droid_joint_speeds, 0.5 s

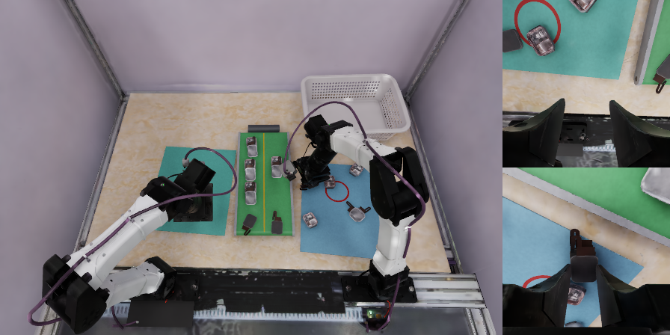R joints 22 113 82 -57 -19 -91, 338 -141 34, -12 33 -94, 92 39 2, 33. L joints -34 62 51 -61 -13 -34, 175 206 122, 37 0 -93, 1 -100 1, 55. Camera -157 25 954, 51 3 -86, 1 -100 -3

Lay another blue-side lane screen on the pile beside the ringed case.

[0.00, 0.04, -0.02, 0.03, 0.00, 0.00, 0.69, 0.00, 0.00, 0.00, 0.00, 0.00, 0.00, 0.37]
